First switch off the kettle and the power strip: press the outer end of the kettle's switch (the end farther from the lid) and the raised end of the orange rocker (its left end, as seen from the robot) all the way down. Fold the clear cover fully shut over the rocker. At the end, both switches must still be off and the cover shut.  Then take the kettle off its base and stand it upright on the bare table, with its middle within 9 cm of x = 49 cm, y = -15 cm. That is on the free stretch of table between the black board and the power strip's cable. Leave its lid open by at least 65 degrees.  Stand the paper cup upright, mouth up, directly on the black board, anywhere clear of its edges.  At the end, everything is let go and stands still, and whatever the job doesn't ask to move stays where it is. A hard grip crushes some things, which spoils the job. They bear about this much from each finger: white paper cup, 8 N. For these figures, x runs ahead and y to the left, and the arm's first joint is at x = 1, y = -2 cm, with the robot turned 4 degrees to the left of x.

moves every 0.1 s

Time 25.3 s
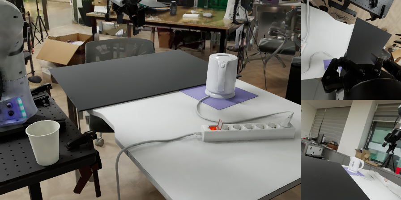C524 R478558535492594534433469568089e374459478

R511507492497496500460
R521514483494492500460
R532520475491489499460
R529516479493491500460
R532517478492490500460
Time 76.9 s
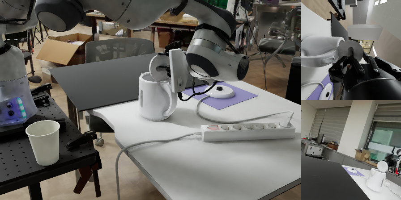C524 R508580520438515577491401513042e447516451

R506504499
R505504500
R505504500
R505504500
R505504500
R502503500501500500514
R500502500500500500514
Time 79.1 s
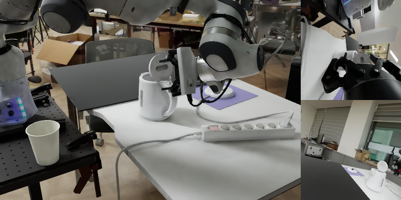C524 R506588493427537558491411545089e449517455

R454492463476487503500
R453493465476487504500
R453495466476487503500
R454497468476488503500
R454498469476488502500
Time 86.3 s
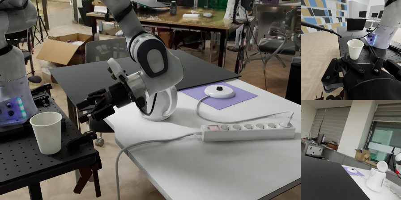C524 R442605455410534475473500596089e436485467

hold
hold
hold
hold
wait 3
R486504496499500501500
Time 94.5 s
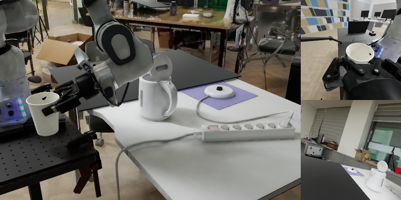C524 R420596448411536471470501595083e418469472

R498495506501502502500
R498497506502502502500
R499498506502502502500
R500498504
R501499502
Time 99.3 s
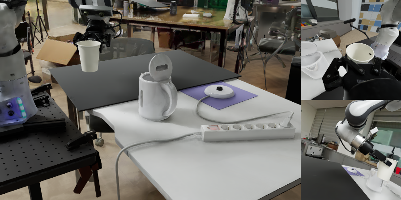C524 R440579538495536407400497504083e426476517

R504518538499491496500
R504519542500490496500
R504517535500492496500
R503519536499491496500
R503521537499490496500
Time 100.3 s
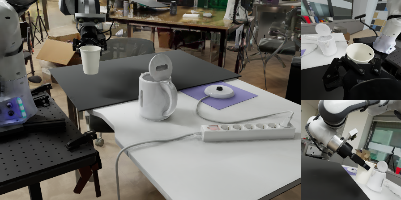C524 R436591564518536409402496479083e431492537

R504532525499496496500
R504537517499498496500
R505541510500499495500
R507543505500500495500
R507543504501500496500
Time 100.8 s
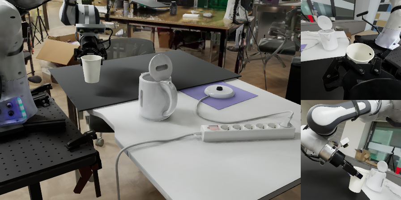C524 R436603568521534408403496477083e432503545

R506540504502500496500
R505535505503500496500
R505529505503500496500
R505523506503500496500
R506519505503499495500
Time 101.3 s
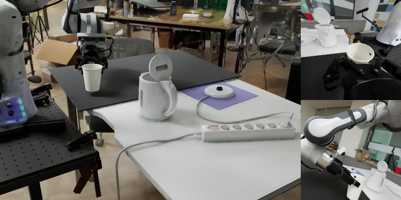C524 R436612568519533408403495478083e434510547

R506518505503499495500
R506518504503499495500
R505519504503499496500
R505520504503499496500
R505518504503499496500
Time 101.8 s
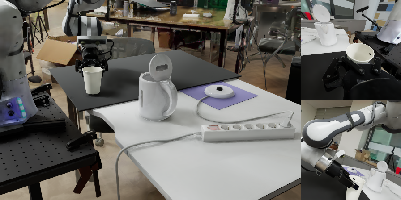C524 R436616568519533408403496478083e434512548

R506514503503499496500
R506512503503499495500
R506510503503499495500
R506509503503499495500
R505509503503499496500
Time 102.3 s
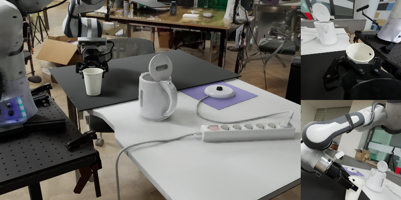C524 R436617569520534408403497478083e434513549

R504507502502499497500
R503505502502499498500
R502502501
hold
hold
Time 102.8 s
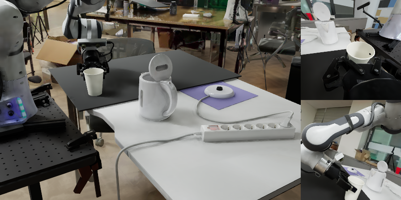C524 R437619570522535409403500477083e433513549

hold
R500499499500500500506
R500499499500500500506
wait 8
R497494513
R494489526
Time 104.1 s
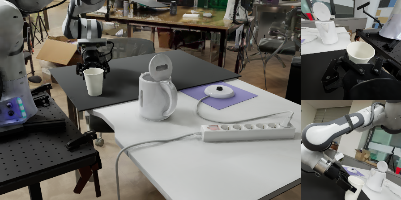C524 R437619570522535409403500477089e433513549

R493488528
R490482535
R487478539497501502500
R489481532497501503500
R488474534497502503500
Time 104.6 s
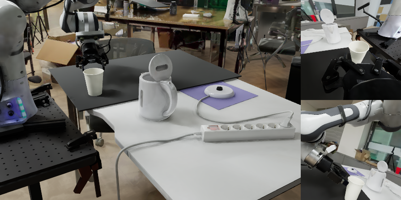C524 R435613582525537411403504475089e427513555

R488468534496502504500
R488457534496503504500
R488449535497503505500
R489461525497503505500
R492475514497502505500
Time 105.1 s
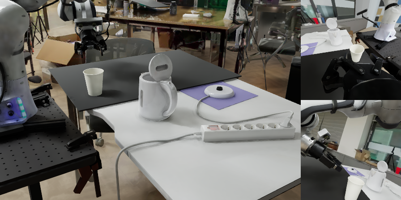C524 R432599594525537410403504475089e421512559

R495488505497502504500
R496496499496502504500
R496498498496502504500
R496498498496502504500
R497500499497502504500
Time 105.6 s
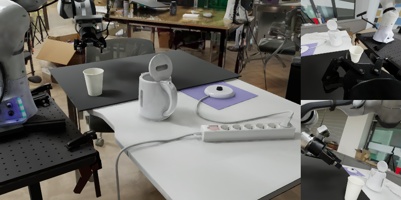C524 R432597594523536409403502476089e420512559

R498501500498502503500
R498502501
R498501502
R498500502
hold
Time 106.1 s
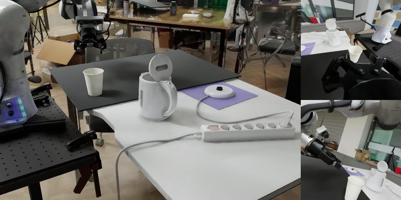C524 R431597594521534409403499477089e420514560

hold
hold
hold
hold
hold
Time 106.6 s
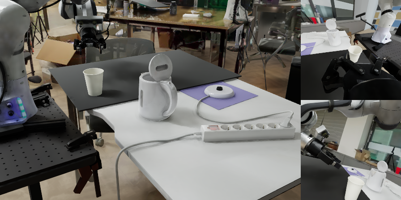C524 R431597595521535409403500477089e419514560

hold
hold
hold
hold
hold
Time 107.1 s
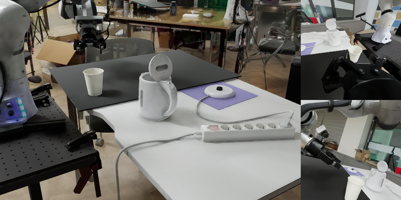C524 R431597595521535409403500477089e419514560

hold
hold
hold
hold
hold
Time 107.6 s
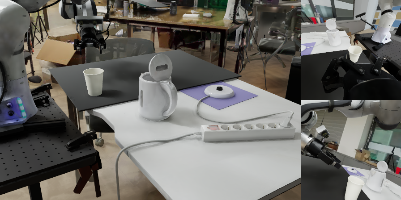C524 R431597595521535409403499477089e420514560

done
